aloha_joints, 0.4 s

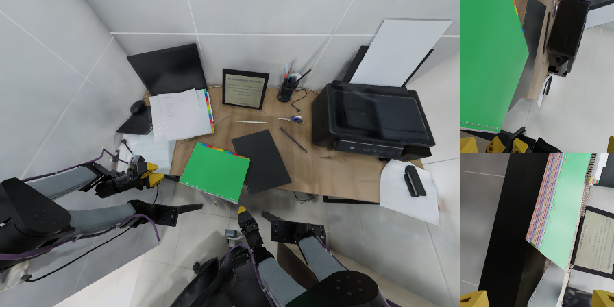R joints 117 102 21 -8 71 -6, 59 -82 25, 84 44 -33, 25 22 94, 50. L joints 49 86 30 -82 67 39, 171 275 129, 51 -82 -26, 29 -12 95, 65. Camera 102 -59 628, 33 9 -94, 11 -99 -6
[0.854, 1.495, 0.530, -1.439, 1.175, 0.689, 0.70, 2.042, 1.774, 0.372, -0.145, 1.238, -0.108, 0.54]

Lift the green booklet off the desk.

[0.854, 1.495, 0.530, -1.438, 1.175, 0.689, 0.69, 2.001, 2.003, 0.311, 0.453, 1.303, -0.349, 0.53]
